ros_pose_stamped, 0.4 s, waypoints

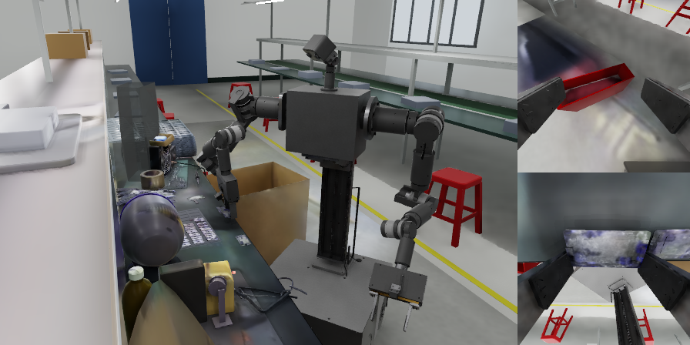R 393 -262 35, -6 8 -100, -67 -74 -1, 72. L 569 400 -100, 75 1 -66, 0 -100 -1, 86. Base. Head -43 49. Camera 1619 537 730, -82 -45 -34, -48 88 0
right_pose: {position: {x: 0.3929, y: -0.2622, z: 0.0347}, orientation: {x: -0.932, y: 0.358, z: 0.044, w: 0.024}}
right_gripper: {position: 0.0717}
left_pose: {position: {x: 0.5695, y: 0.4002, z: -0.1002}, orientation: {x: -0.911, y: 0.002, z: -0.412, w: 0.005}}
left_gripper: {position: 0.0860}
base: {forward: 0.0000, left: 0.0000, turn_left: 0.000}
head: {pan: -0.749, tilt: 0.849}

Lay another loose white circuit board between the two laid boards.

right_pose: {position: {x: 0.3917, y: -0.2573, z: 0.0160}, orientation: {x: -0.934, y: 0.352, z: 0.047, w: 0.026}}
right_gripper: {position: 0.0860}
left_pose: {position: {x: 0.5695, y: 0.4002, z: -0.1003}, orientation: {x: -0.911, y: 0.001, z: -0.413, w: 0.004}}
